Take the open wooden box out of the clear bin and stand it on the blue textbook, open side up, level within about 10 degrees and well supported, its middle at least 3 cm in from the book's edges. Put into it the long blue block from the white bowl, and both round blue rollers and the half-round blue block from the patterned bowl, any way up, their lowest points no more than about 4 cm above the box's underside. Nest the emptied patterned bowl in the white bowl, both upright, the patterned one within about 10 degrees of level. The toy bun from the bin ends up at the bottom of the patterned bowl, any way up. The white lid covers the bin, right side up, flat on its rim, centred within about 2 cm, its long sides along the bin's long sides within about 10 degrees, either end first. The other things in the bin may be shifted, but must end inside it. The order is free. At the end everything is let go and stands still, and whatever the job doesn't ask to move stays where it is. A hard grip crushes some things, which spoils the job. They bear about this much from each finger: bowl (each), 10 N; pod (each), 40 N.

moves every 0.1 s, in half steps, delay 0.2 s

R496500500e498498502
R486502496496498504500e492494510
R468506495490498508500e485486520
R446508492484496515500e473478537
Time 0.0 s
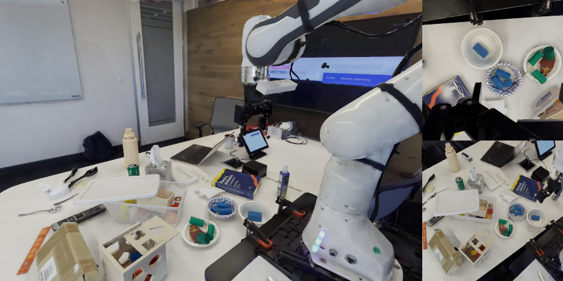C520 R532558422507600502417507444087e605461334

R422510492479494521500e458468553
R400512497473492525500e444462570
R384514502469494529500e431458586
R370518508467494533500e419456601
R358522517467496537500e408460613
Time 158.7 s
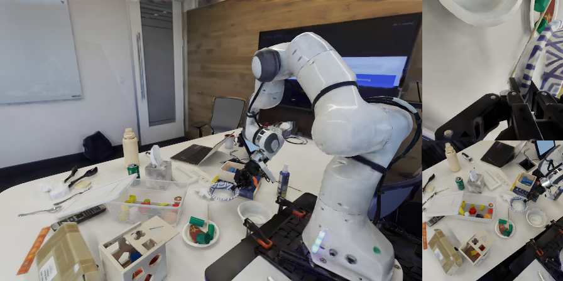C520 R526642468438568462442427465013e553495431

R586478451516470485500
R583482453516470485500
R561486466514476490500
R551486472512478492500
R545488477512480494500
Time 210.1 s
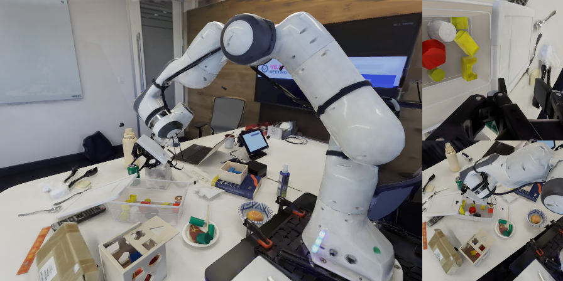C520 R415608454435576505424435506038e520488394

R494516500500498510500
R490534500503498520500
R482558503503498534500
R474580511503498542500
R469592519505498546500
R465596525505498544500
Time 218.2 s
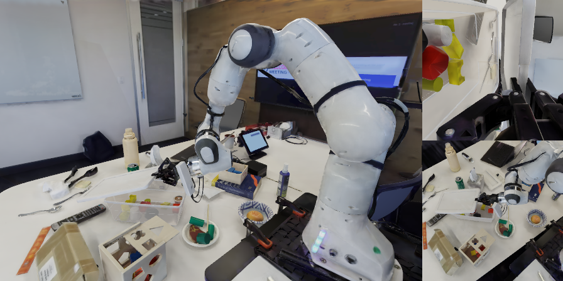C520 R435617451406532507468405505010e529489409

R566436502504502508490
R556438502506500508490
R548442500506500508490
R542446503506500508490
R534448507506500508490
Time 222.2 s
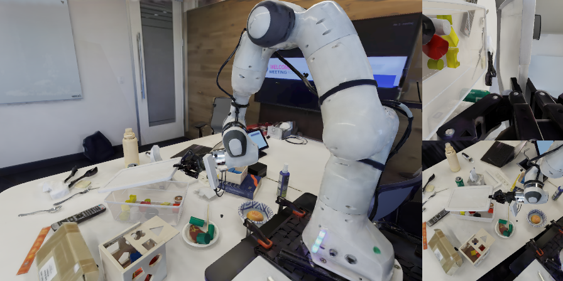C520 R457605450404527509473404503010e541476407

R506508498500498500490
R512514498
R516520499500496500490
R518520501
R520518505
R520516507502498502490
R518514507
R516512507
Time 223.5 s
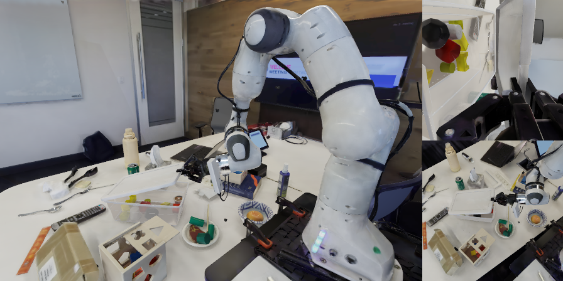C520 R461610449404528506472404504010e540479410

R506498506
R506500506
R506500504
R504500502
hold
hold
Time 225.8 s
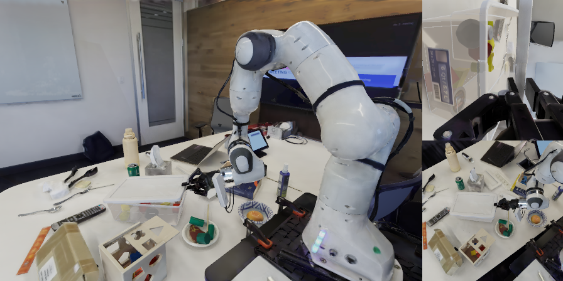C520 R467628449405532505468405503017e536490417

R504526508
R502520508
R502514506
R500510506
R500508506
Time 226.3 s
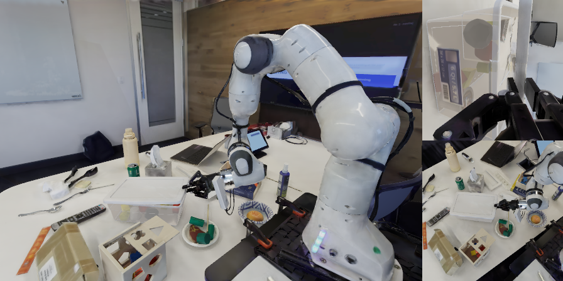C520 R467631449406533504467406503017e535493418

R500506506
R500506506
R502506506
R502506506
R502506506
R500504504
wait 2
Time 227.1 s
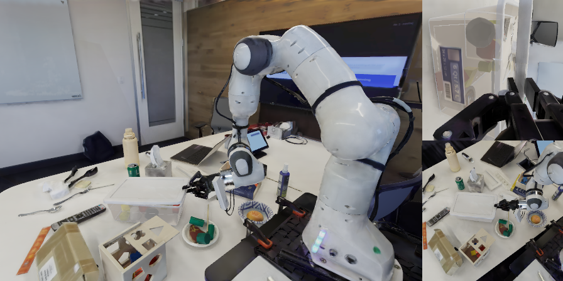C520 R467632449406533505467406503017e535493418

R514502500
R526500497
R538500497
R548498492
R554486486
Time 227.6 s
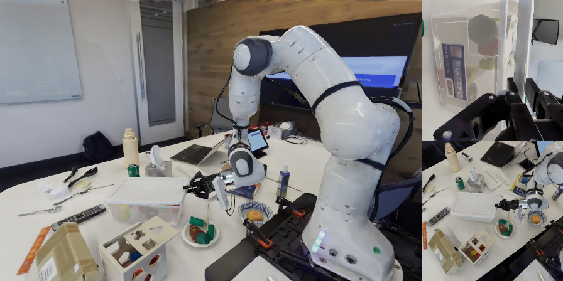C520 R468632450406534506466406503017e535493419

R555472482
R561440480500496502540
R565410480500496504540
R563374480500496504540
R559350478498496504540
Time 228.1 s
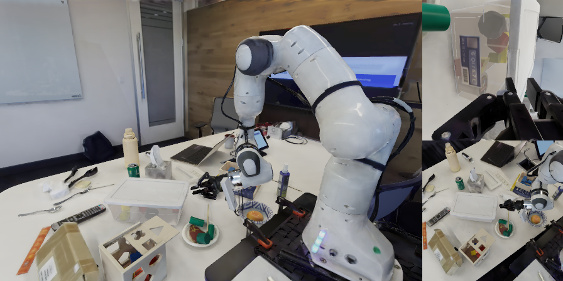C520 R478633451407536507464407503025e538492420

R541374475498498504530
R525406473496498504520
R515446472494498502510
R509472472492498500500
R507484476492498500500
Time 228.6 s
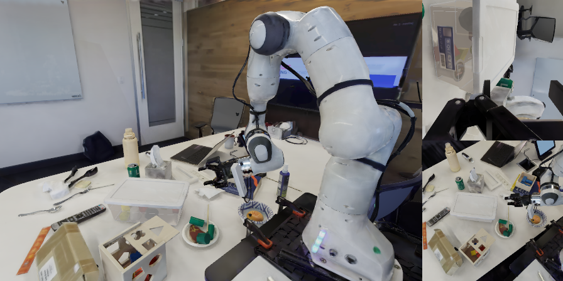C520 R485616452406534508466406500069e546479414

R505486480492498500500
R504484486494498500500
R502484492
R502488498
R502494500
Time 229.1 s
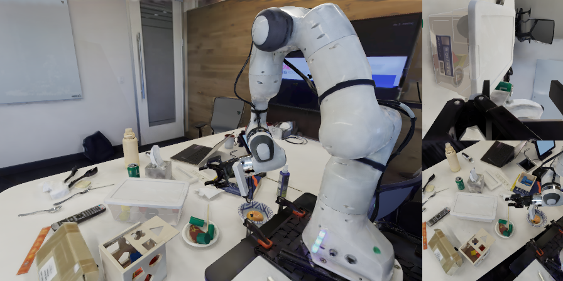C520 R486614449406534506466406502070e547476412

hold
hold
R500504500
R500504502
R500504502
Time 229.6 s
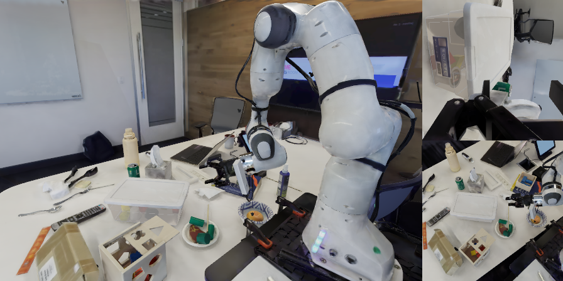C520 R486613448406534506466406503070e548475411

R500504502
R500504502
R500504500
R498504500
R498504500
R498504500
R498504500
R498504500
R498504500
R498504500
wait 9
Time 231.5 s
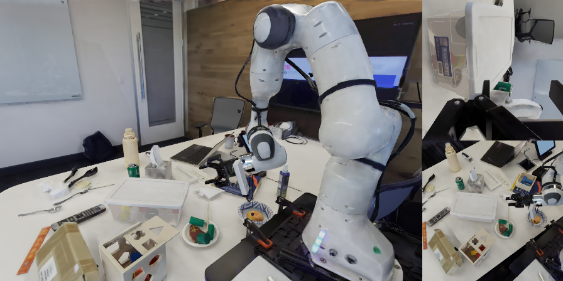C520 R486613448406534506466406503070e548475412

hold
hold
hold
hold
hold
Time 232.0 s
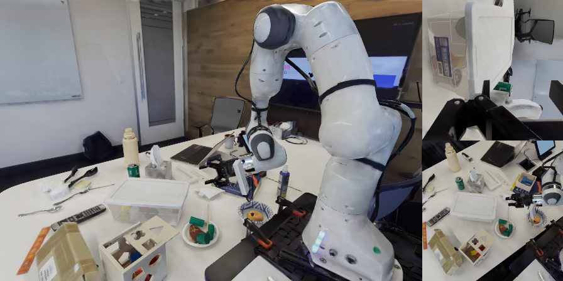C520 R486613448406534506466406503070e548475412

done
